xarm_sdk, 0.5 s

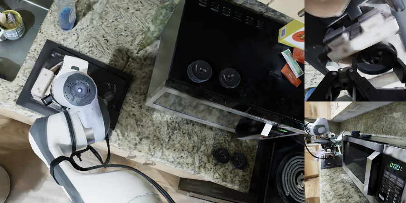R 692 271 92, 25 17 -95, -56 83 0, 60. Camera 452 208 1006, 21 -25 -95, -5 -97 24
arm.set_servo_cartesian([691.7, 271.3, 92.0, -180.0, 17.8, -146.2])
arm.set_gripper_position(584)

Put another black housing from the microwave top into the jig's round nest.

arm.set_servo_cartesian([695.3, 273.0, 89.8, -180.0, 17.1, -146.3])
arm.set_gripper_position(197)
